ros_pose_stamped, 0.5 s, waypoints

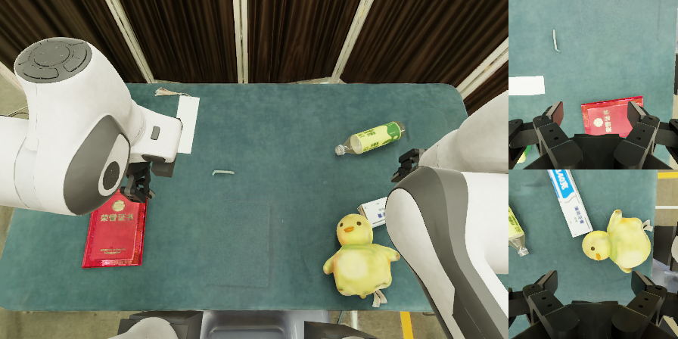R 331 -247 306, 2 -2 -100, -100 -3 -2, 85. L 353 231 290, 2 2 -100, -100 2 -2, 76. Camera 157 17 846, 37 2 -93, 9 -100 1
right_pose: {position: {x: 0.3311, y: -0.2467, z: 0.3060}, orientation: {x: 0.718, y: -0.696, z: 0.012, w: 0.001}}
right_gripper: {position: 0.0850}
left_pose: {position: {x: 0.3531, y: 0.2310, z: 0.2897}, orientation: {x: -0.699, y: 0.715, z: 0.000, w: 0.012}}
left_gripper: {position: 0.0756}

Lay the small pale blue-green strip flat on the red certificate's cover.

left_pose: {position: {x: 0.4359, y: 0.1633, z: 0.1907}, orientation: {x: -0.707, y: 0.707, z: -0.001, w: 0.006}}
left_gripper: {position: 0.0559}
